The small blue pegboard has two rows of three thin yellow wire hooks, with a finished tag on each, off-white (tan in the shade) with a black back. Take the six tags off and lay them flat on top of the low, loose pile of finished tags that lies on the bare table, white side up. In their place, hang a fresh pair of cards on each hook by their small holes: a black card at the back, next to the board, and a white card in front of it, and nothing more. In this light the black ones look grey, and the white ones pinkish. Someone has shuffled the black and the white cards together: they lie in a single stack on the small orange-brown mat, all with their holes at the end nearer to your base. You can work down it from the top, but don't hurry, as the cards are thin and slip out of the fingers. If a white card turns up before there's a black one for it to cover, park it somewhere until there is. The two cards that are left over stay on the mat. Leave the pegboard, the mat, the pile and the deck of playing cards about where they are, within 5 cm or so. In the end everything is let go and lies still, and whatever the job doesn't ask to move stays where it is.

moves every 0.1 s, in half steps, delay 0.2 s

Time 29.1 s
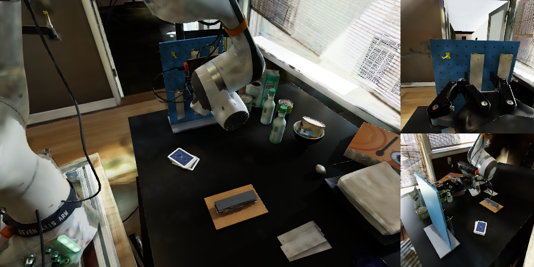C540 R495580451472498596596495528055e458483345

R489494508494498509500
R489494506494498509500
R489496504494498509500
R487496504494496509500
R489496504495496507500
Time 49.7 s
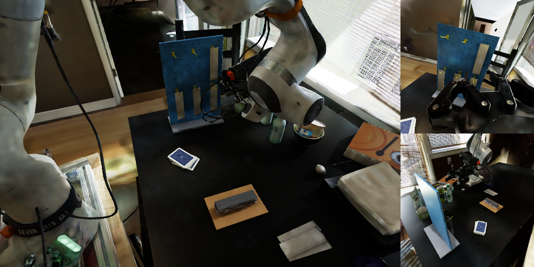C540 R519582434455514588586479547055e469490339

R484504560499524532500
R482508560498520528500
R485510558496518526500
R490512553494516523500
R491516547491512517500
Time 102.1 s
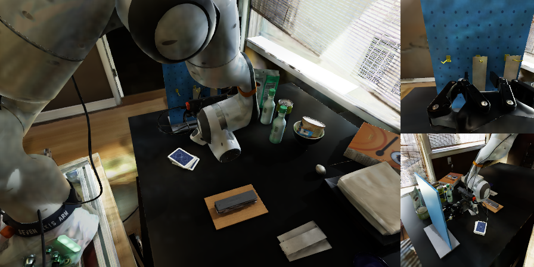C540 R493617454471500596596500529055e482510345

hold
hold
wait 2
R500498498500500500471
R500498498500500500471
R500498498500500500474
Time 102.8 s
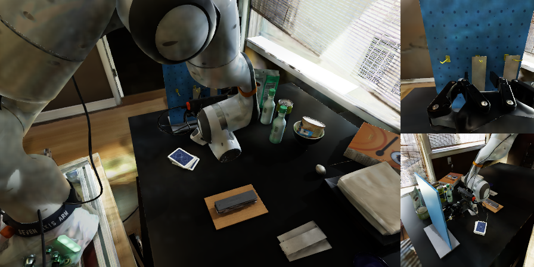C540 R493617455471500596596500529053e482510345

R500498498500500500483
R498498498500500500492
R498498498500500500495
R498498498500500500495
R498498498500500500495
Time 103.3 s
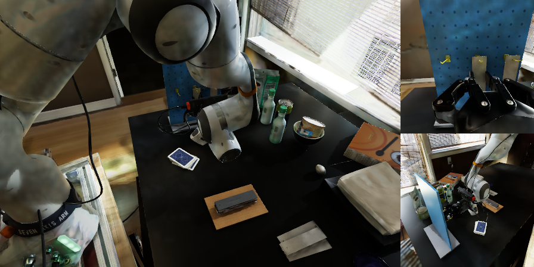C540 R493617455471500596596500529031e482510345

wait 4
R499494496
R499492494
R503490482
R504490472
R505490466
R503488466
R501484468
R501482468
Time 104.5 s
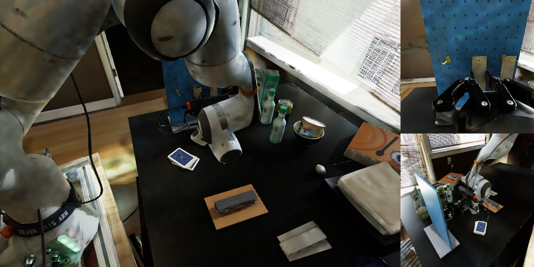C540 R494616452472501596596501528031e482509344

R500482476502494498490
R498478475504494499490
R496480477504494499490
R496480477504494501490
R496482475504494501490
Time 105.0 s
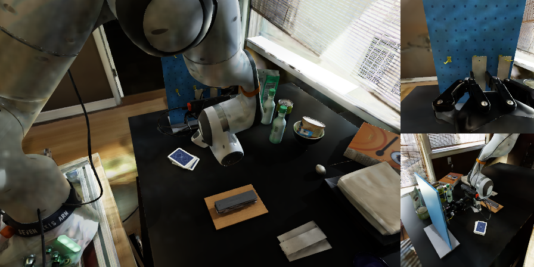C540 R495615448473502596596500527031e481506342

R496486473504494501490
R494490477504494501490
R493494481504494501490
R490494486504494501490
R489494490504494501490
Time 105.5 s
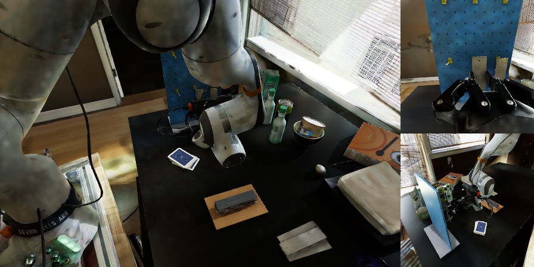C540 R496614446473501596596500527031e481505341

R491494491504494501490
R491494491504494501490
R495496493
R497498495
hold
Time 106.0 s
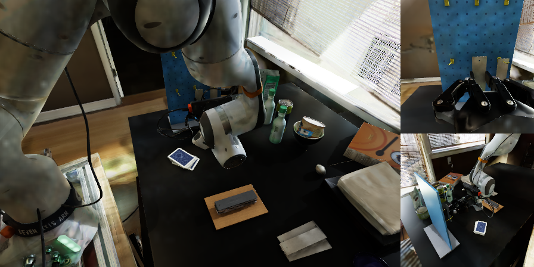C540 R495613444471500596596500529031e481505340

hold
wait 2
R506502489
R510502477
R517504458495496493490
R523504445492490487490
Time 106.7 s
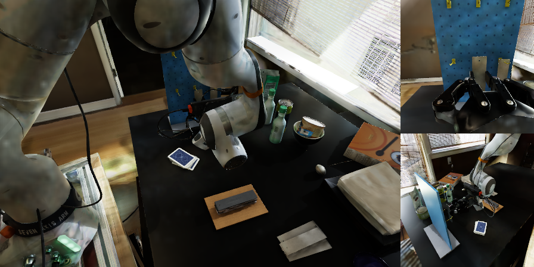C540 R495613443470499595595500530031e481505340

R531504432488482476490
R538502425485476467490
R544502424483472465490
R547504422484472463490
R537504445486478472490
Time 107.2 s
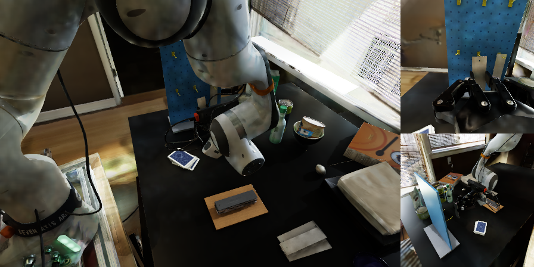C540 R499615431461509592591491539031e480502337

R537506445488480474490
R536512441488478472490
R535514445488480474490
R540514440488480472490
R543514436489478470490
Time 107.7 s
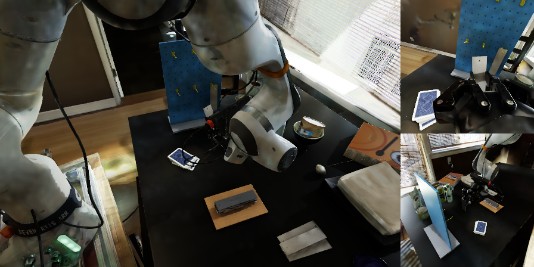C540 R506616417451526583582480554031e477498334

R542514438491478470490
R545514436491478470490
R545516432491476468490
R545516434493476468490
R547518433493476468490
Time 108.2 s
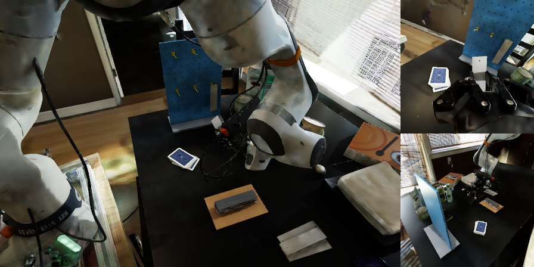C540 R514618402446541574571474566031e476497333

R547518431493476468490
R547518433493476468490
R549520431493474468490
R551522431491474468490
R551524431491474468490
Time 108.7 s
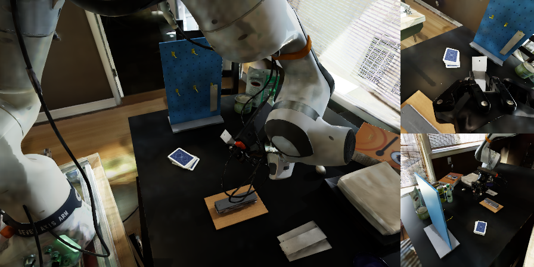C540 R521620387445555563557470576031e476496331

R553526432491474466490
R556526430491474466490
R555526432491474466490
R555526432491472466490
R555526432491472466490
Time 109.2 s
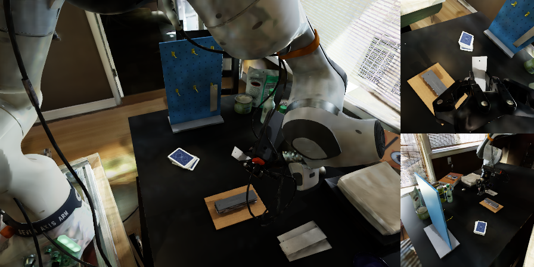C540 R530623371447568550541468586031e476496330

R553526435491472468490
R553526435491472466490
R555528434489470466490
R550526439491470468490
R550528437491470468490
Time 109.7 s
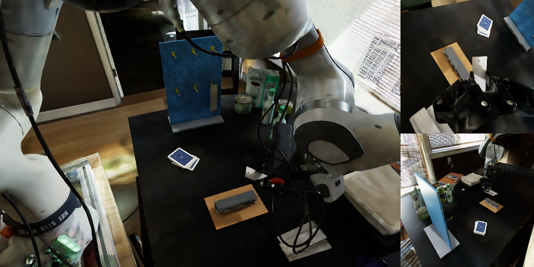C540 R538627355454581537523470593031e476496329

R553528435489468466490
R547528445491470470490
R546530442489470468490
R544536440487466466490
R536532453491470470490
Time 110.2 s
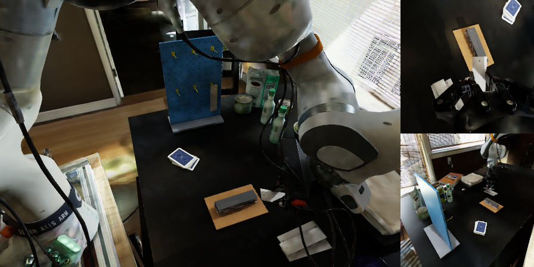C540 R548630341465590524505476597031e476496329

R534536451489468470490
R537538445487464466490
R539542443484462461490
R535546447482460461490
R521536469486468472490
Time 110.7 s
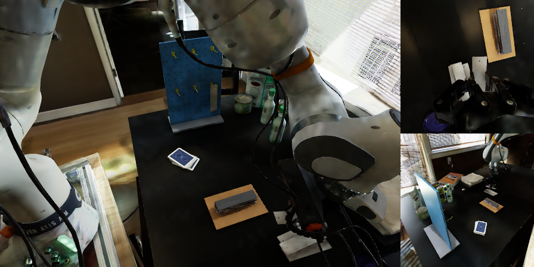C540 R556635328480597512487485598031e476496329

R516536478490472476490
R515538484491474478490
R514536486493476483490
R509540493494480489490
R508540499495484493490
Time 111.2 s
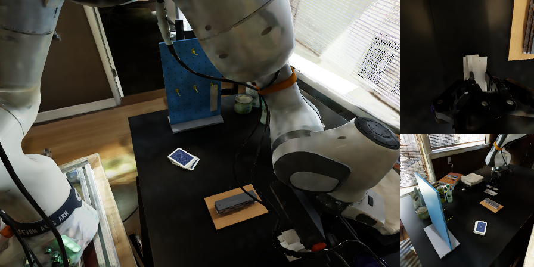C540 R560640321495600502473496596031e476496329

R510538504497488493490
R509538506499488496490
R509532507499488496490
R511532510499490496490
R512532512501490496490
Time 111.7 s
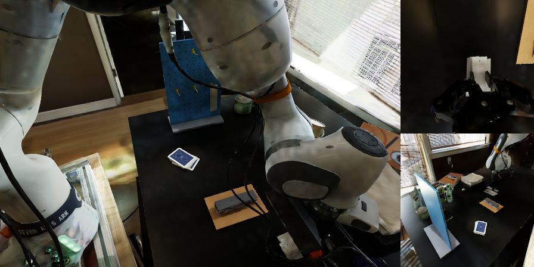C540 R559645319498600500470499595031e478498329

R512532512501490496490
R514528512501490496490
R516524515501490494490
R518520515501490494490
R516518515501490494490
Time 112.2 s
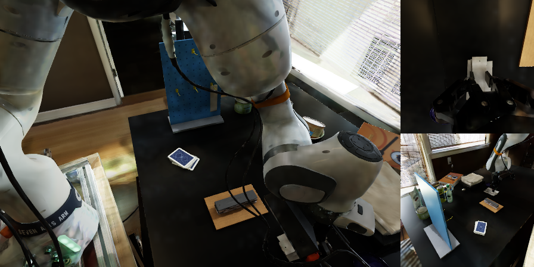C540 R559647318497600500469500595031e479499330

R516518515501490496490
R514518514501490496490
R512516512503492496490
R509512509
R507506505
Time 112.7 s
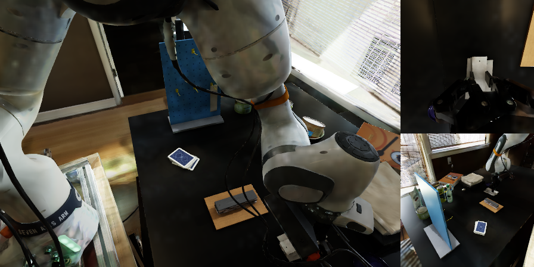C540 R560648319499600499467500594031e479500330

R504502501
hold
hold
hold
hold
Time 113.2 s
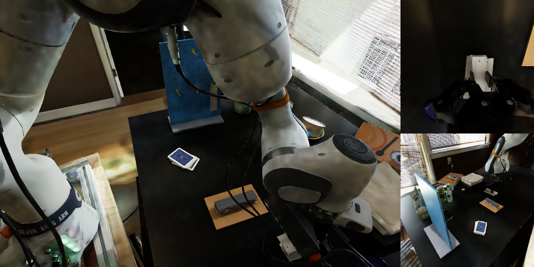C540 R561650320500600500465500594031e480501330

hold
hold
R498498502
R497498504
R498496502
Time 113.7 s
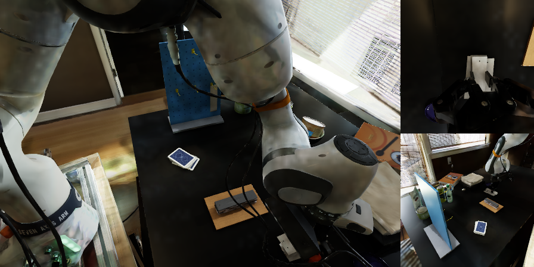C540 R561650320500600500465500594031e480501330

R498496502
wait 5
R498498500500500502514
R496498499500500502513
R496494499500500502513
R496492499500500502505
R496476499
R494462499
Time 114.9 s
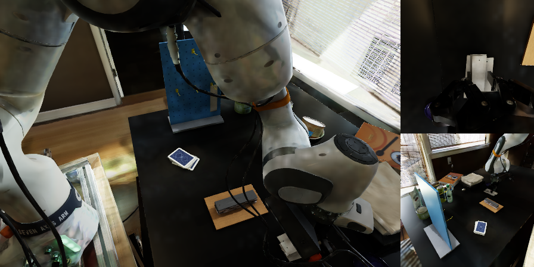C540 R561649320500600501465500594044e480501330

R488452510503506509511
R481448517503512517511
R475450532508520526509
R474454547511528532500
R476460561514532537500
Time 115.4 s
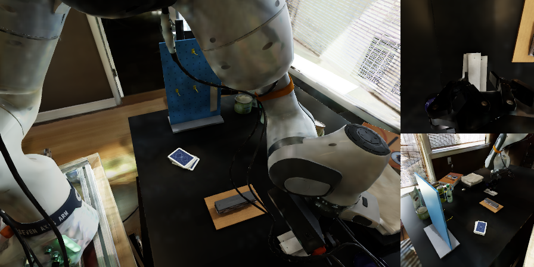C540 R560643322496600504467495594055e478498329

R476466573514534539500
R477472583514534539500
R476478587514534539500
R485490567507528530500
R486498565508526528500
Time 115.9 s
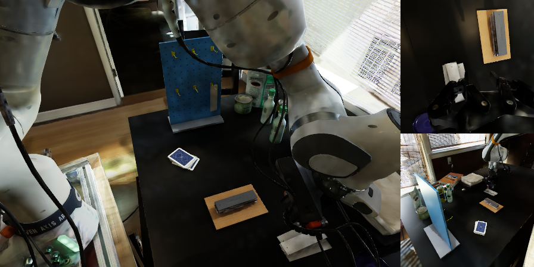C540 R553634335475595518487479597055e476496329

R483500570507528530500
R484502564506524527500
R485502570507526530500
R482500574507526532500
R483502570507526530500
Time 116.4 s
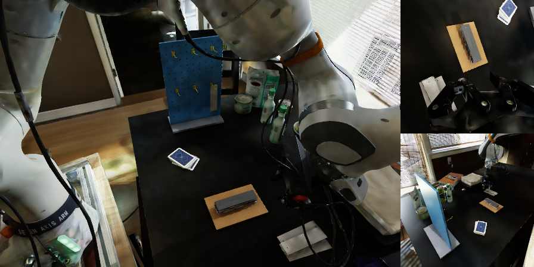C540 R548629349463588530504470595055e477497330

R482502572507526530500
R480500576507526532500
R480500574505524531500
R480500578505524531500
R479502582507526532500
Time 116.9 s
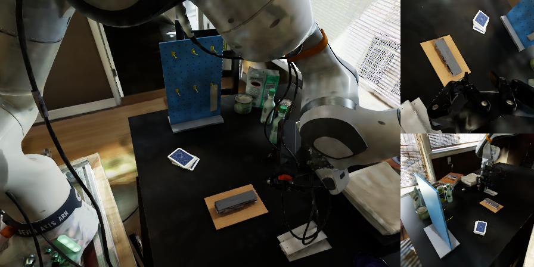C540 R543626364454578542522464591055e479500331

R479502580507526532500
R477504579507526533500
R475502581507526533500
R477502579507524533500
R475502581507524533500
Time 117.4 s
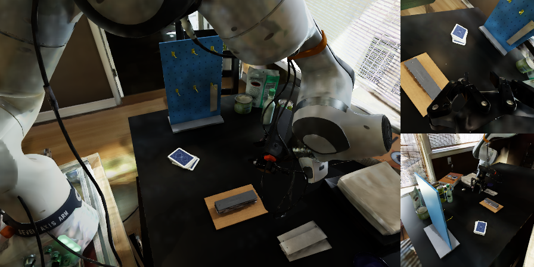C540 R537624381448566555539462583055e480502332

R475502583507524535500
R473504579507524533500
R471504580507524535500
R469504580507524535500
R467504578507524535500
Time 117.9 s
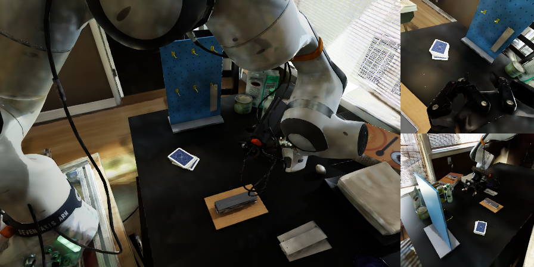C540 R532621398446552567556463574055e482505334

R465504578507524535500
R465504580506524537500
R468506574505524535500
R470508576507524535500
R469510578506524537500
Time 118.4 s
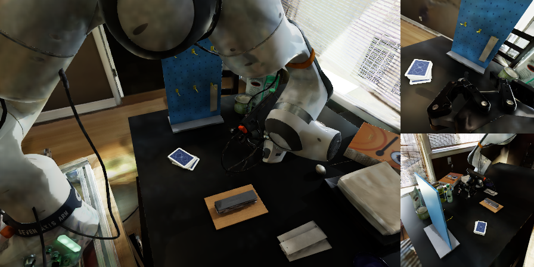C540 R526618415448535578571468562055e483507336

R472514573505524535500
R472516575505524535500
R474516577504526537500
R477516567503522535500
R475518569502524537500
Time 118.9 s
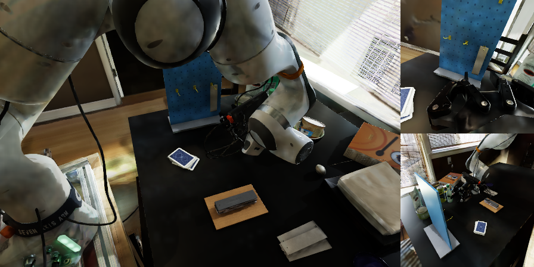C540 R520616430454519587584476549055e484510338

R476516573506524539500
R478518559503520535500
R478522559501518533500
R481522556500516528500
R484520550500514526500
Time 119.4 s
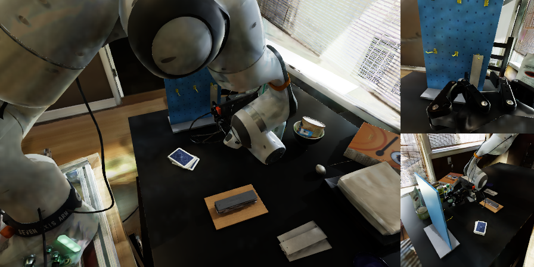C540 R515614445464504593592488536055e485513340

R485522546497510520500
R486526538494506515500
R488526535492502511500
R489526531493500509500
R492528527493500509500
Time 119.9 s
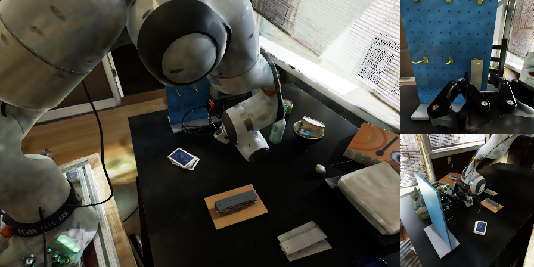C540 R513614454470498595595495529055e486516341

R494528525493500509500
R496530526493500509500
R496530526493500507500
R498530528491500507500
R499530522491500507500
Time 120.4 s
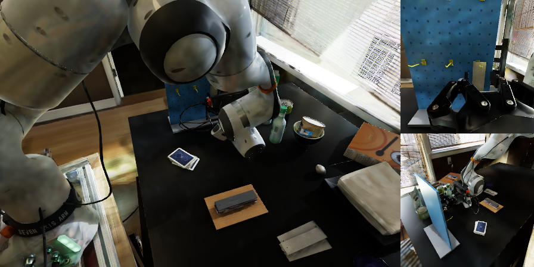C540 R511613457470497595595496530055e486516343

R499530518493500507500
R502530512493500509500
R503530509493500509500
R503530509493500509500
R503530509493500509500
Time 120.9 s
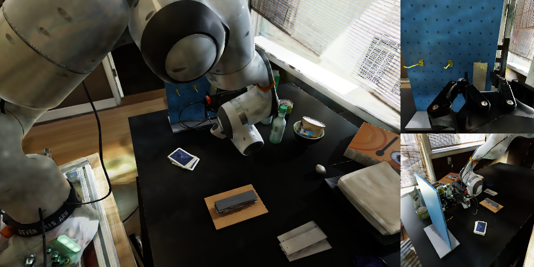C540 R510613459470498595595495530055e486516344

R501526508493500507500
R501518506495500505500
R502510502
R502504498
R503500496
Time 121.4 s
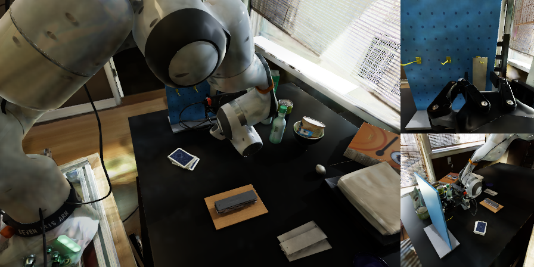C540 R510617461470499596596500530055e486518345

R501498496
R498496498
R498496498
R496496499
R498496500
R498494500
R498494498500500498470
R498494498500500498470
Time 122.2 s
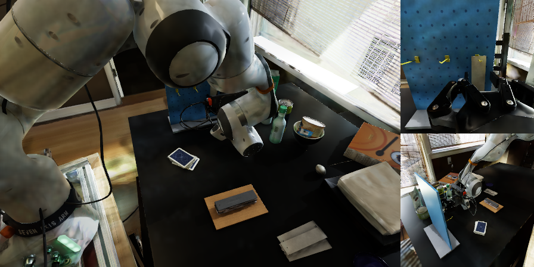C540 R511617461471500596596500529055e486519345

R498496498500500498473
R498496498500500498483
R496498497500500500491
R496500497500500500495
R496500497500500500495
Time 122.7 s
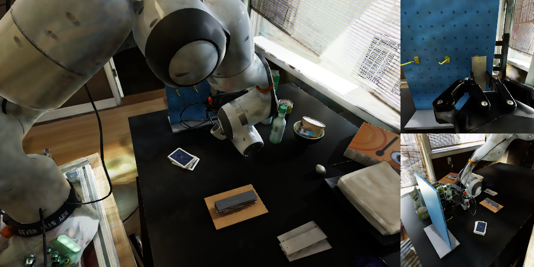C540 R511617461471500596596500529031e486518345

R496500497500500500495
hold
hold
hold
hold
R500496498
